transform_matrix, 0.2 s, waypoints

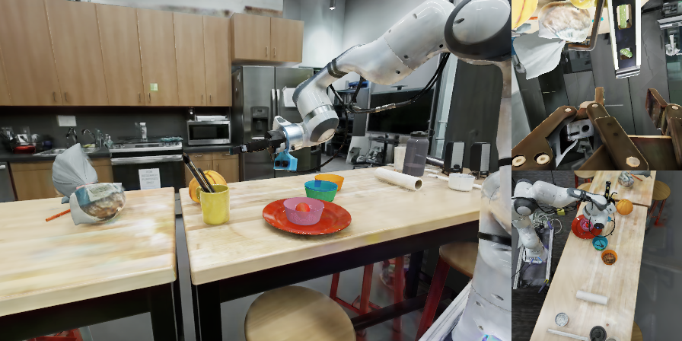R 601 256 205, 29 95 -16, -93 31 20, 45. Camera -40 654 330, 78 -58 -24, -60 -80 -1
matrix: -0.242 -0.928 0.285 0.601 -0.089 0.314 0.945 0.256 -0.966 0.203 -0.158 0.205; gripper: 0.045

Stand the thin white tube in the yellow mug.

matrix: -0.279 -0.917 0.284 0.595 -0.123 0.328 0.937 0.257 -0.952 0.227 -0.204 0.203; gripper: 0.044
